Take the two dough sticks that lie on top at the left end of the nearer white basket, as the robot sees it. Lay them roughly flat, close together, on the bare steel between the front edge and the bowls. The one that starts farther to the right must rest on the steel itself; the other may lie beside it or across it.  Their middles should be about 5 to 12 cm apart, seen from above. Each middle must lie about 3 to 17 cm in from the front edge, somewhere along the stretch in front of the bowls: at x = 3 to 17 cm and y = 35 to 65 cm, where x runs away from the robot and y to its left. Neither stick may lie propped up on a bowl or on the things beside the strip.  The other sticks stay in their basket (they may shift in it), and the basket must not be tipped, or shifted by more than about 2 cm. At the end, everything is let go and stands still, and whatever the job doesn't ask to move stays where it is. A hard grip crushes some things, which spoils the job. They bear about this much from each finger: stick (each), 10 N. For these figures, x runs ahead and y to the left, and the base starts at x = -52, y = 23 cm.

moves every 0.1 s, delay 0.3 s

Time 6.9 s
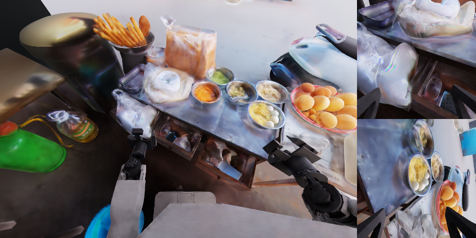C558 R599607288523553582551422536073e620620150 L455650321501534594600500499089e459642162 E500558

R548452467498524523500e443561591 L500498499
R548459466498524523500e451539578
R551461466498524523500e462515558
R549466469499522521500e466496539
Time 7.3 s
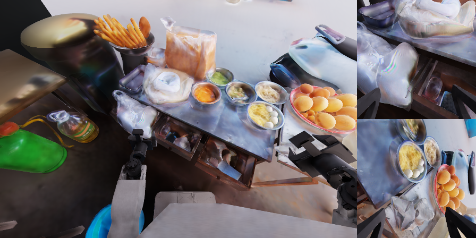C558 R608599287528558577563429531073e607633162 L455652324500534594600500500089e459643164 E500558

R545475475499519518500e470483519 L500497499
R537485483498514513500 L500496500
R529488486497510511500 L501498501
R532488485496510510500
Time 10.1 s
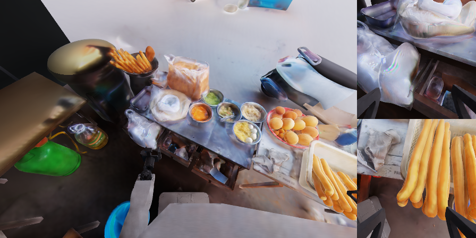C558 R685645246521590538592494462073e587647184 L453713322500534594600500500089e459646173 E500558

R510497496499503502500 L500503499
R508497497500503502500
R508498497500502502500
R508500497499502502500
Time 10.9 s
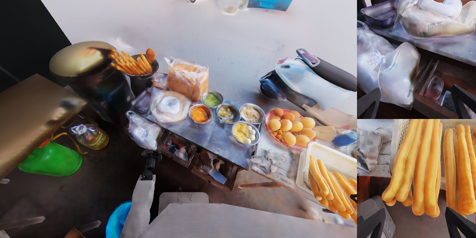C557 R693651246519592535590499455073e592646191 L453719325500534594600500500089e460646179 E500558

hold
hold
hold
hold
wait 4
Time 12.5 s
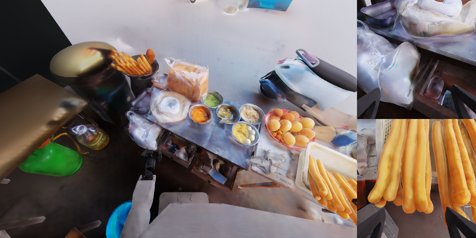C557 R696657241524592532582498443073e587649200 L453720325500534594600500500089e460647180 E500558

R497513502
R498512499498501502500e494499527
R498508497e495498534
R498506503
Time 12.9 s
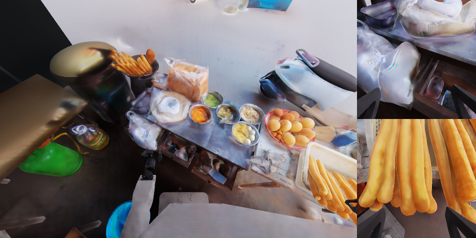C557 R696663240525592530578500437073e582650212 L453720325500534594600500500089e460647180 E500558

R496506510501498502500
R496508503e497496525
R497509497498500502500e496496531
R498506501e497495533
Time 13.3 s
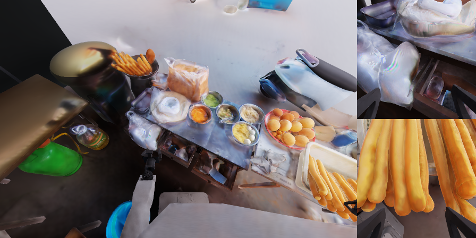C557 R697666239525593528577499436073e581650220 L453720325500534594600500500089e460647180 E500558

R497503511
R498500505
R498500500
R498500498
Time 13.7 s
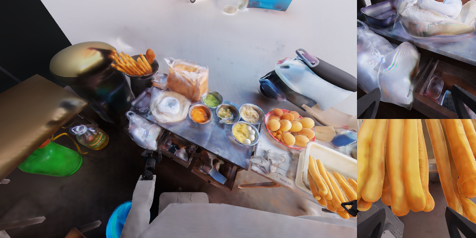C557 R696668239523594527577500436073e580649227 L453720325500534594600500500089e460647180 E500558

R498500499
hold
hold
hold
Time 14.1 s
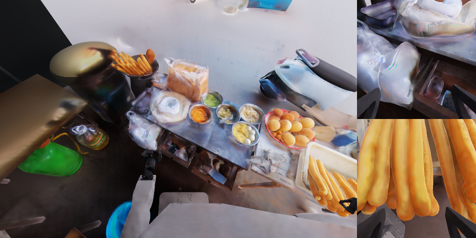C557 R696669239523594527577500436073e580649229 L453720325500534594600500500089e460647180 E500558

hold
R500507501499499500500
R500515501498498501500
R500521502497498502500e500495517
R500521503497499503500e500494521
R503513510
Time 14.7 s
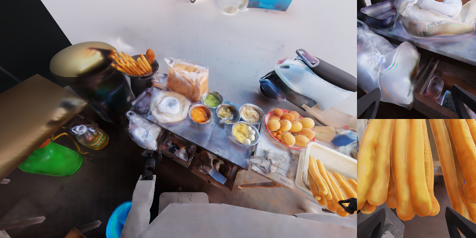C557 R696671238522594525578499437073e580649230 L453720325500534594600500500089e460647180 E500558

R505506518500499502500
R507503515499500501500e508492522
R509503513498500501500e509490527
R509501517
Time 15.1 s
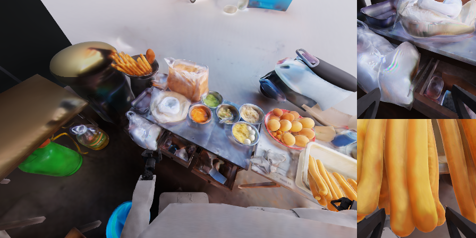C557 R695678239518596523579500438073e580648234 L453720325500534594600500500089e460647180 E500558

R509502518499500501500
R508503515e509490522
R509503512498501501500e510488525
R508502517499500501500
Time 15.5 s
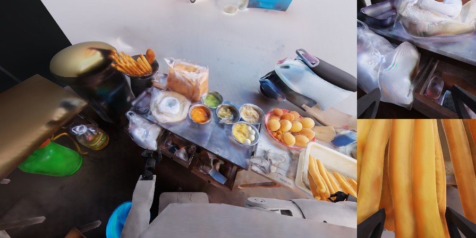C557 R697681245517596521579500439073e582646242 L453720325500534594600500500089e460647180 E500558

R509501520499499501500
R509503514499500501500e511488521
R509503511498501502500e511487524
R509502515
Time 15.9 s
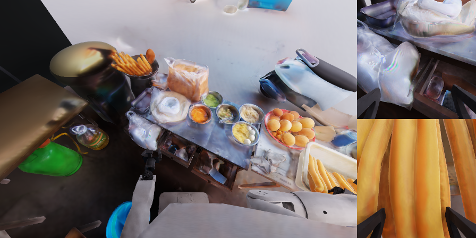C557 R700683251514597518579499439073e585642249 L453720325500534594600500500089e460647180 E500558

R509503519499500501500
R509505512
R510505510499500501500e511487518
R511504511499500501500e513485521
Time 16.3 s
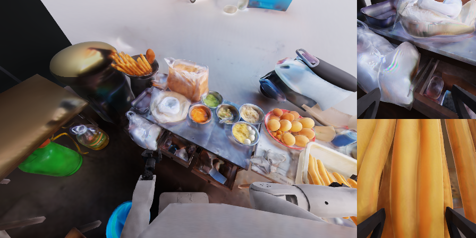C557 R703686255513598516579500439073e589639255 L453720325500534594600500500089e460647180 E500558

R511502516499500501500
R510504516
R510505510499501501500
R510506508e512489511
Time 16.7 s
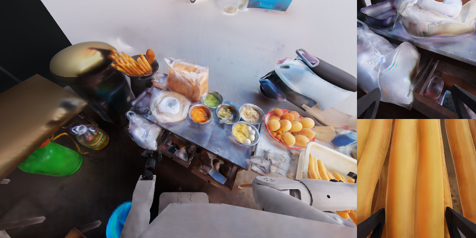C557 R706688259511598514579500439073e592636260 L453720325500534594600500500089e460647180 E500558

R511505509499501501500e513488512
R511505512
R509506513499500501500
R506503507
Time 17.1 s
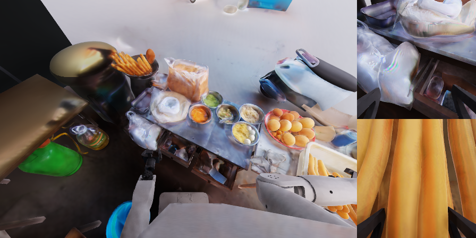C557 R709691261510599512578499438073e595634262 L453720325500534594600500500089e460647180 E500558

R505503507
R506503507
R506503508e509491507
R503501506e507492507
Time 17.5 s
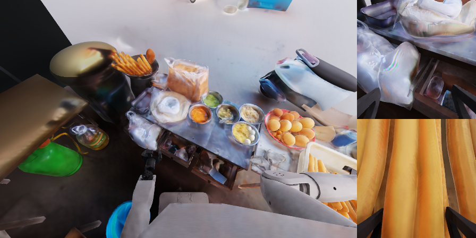C557 R712694263510599510578499438073e599632264 L453720325500534594600500500089e460647180 E500558

R504500507501500501500
R505501506
R505503506
R505502506499500501500
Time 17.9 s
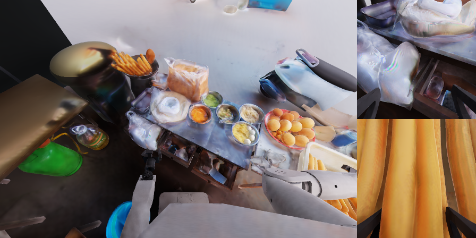C557 R714695265510599510578499438073e601630265 L453720325500534594600500500089e460647180 E500558

R503500505
R501500504
R501499502
R501498502
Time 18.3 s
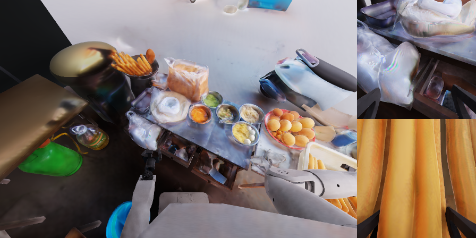C557 R715696266509599509579499438073e603629265 L453720325500534594600500500089e460647180 E500558

R501498502
R501498502
R500498502
R499499502
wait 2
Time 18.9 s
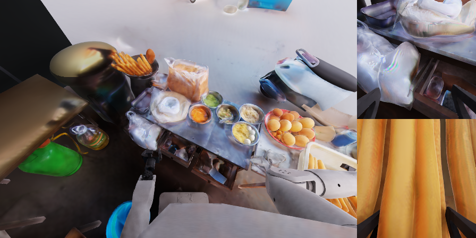C557 R715697267508599509579499438073e603629266 L453720325500534594600500500089e460647180 E500558

hold
R500499500500500500486
R500499500500500500486
R500499500500500500490
R501499497
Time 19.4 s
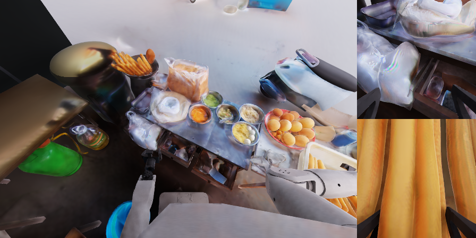C557 R715697267508599509578499438072e603629266 L453720325500534594600500500089e460647180 E500558

R501499497
R501499498
R501499498
R501498499
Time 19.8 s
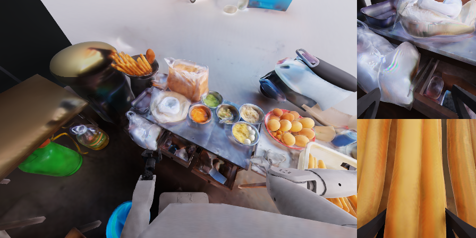C557 R716696268508599510579500438062e603629266 L453720325500534594600500500089e460647180 E500558

R500498499
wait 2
R499491500501500499500
R500482500502500498500
R500470501504499496500
R501462502505498494500
R501460502506495489500
R500464503506492486500
R496471503506491486500
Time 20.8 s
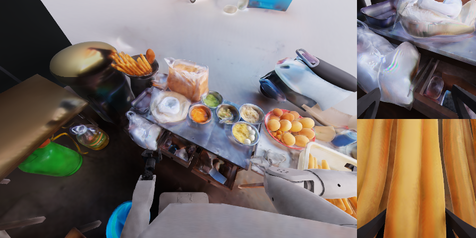C557 R715690266511599512579498438062e601629266 L453720325500534594600500500089e460647180 E500558

R495474502505491486500
R497475500504492487500e479512488
R498476499503493487500e482512485
R499486499502495493500
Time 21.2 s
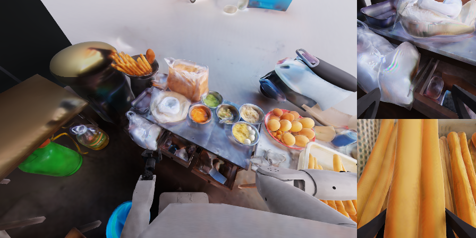C557 R716676267529593524584487447062e593632267 L453720325500534594600500500089e460647180 E500558

R498494498
R499497501
R500496503
R500497503
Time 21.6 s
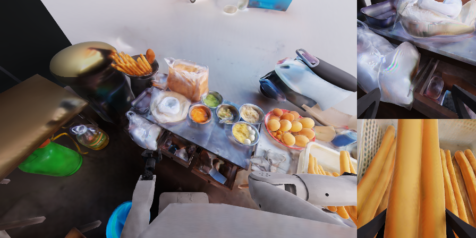C557 R715671266538588528585479451062e587635264 L453720325500534594600500500089e460647180 E500558

R500497503
R500496502
R501497502
R501497501
R501498500
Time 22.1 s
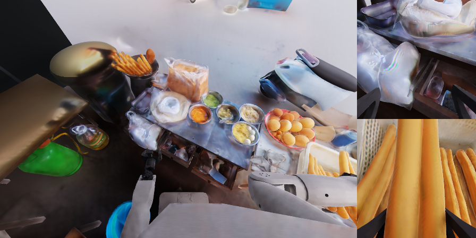C557 R715671266538588528585479452062e587635263 L453720325500534594600500500089e460647180 E500558

R500498500
hold
hold
R493499508500495499500
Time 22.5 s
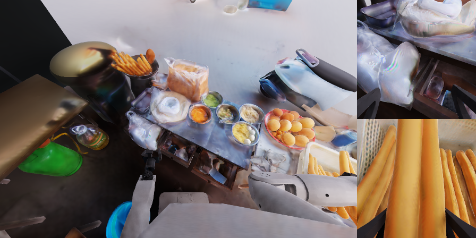C557 R715670267538588528585479452062e587635263 L453720325500534594600500500089e460647180 E500558

R487499516500490498500
R480499526500485498500
R474502528500483499500
R481502518500488499500
R482501517500488498500e488507487
R480499521501485498500e488508484
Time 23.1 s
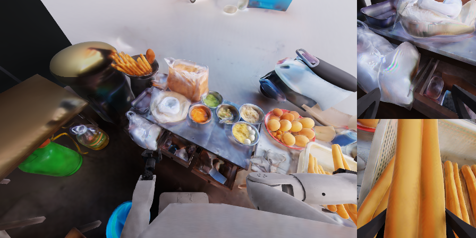C557 R709669276534587536592477469062e584637262 L453720325500534594600500500089e460647180 E500558

R484500515500488499500
R484501514500489499500
R480499522500485498500
R482499520501488498500
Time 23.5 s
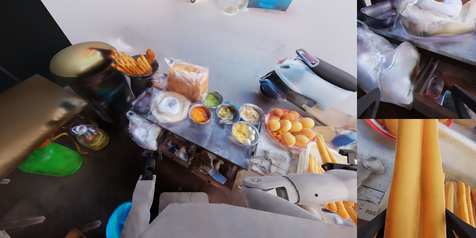C557 R703670284529586542596476484062e580639259 L453720325500534594600500500089e460647180 E500558

R481501519500488499500e493506486
R480500520500485498500e495508481
R484501515499488498500
R484502514500489499500
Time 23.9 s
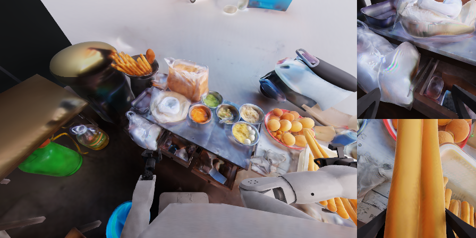C557 R695670294522585549596474502062e577641256 L453720325500534594600500501089e460647180 E500558

R479501520501486499500
R480501520501488499500e498505484
R479503519500489499500e498507480
R476509515498488500500
